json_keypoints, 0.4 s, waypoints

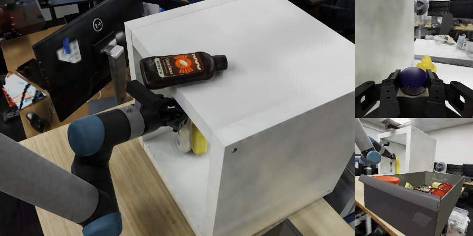R 695 81 207, 93 20 -32, 21 -98 0, 37. Camera 348 -487 847, 35 60 -72, 86 -51 0
{"arm": {"points": [583.7, 56.9, 245.6, 689.0, 108.4, 207.2, 700.8, 52.7, 207.3]}}

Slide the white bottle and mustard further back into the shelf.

{"arm": {"points": [594.5, 49.8, 243.0, 703.7, 82.6, 204.2, 707.7, 63.0, 204.3]}}
